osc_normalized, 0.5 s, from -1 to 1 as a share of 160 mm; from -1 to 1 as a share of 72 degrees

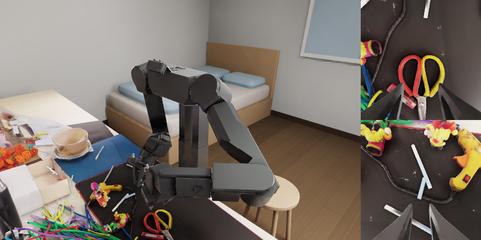R 239 19 52, 59 3 -80, 6 -100 1, 24. L 273 199 78, -6 -25 -97, -97 23 0, 50. Camera 684 778 730, -61 -67 -41, -74 67 0

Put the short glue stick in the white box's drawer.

[0.004, 0.001, -0.003, 0.000, 0.000, 0.000, 0.52, -0.003, -0.002, -0.007, 0.000, 0.002, 0.002, 0.03]
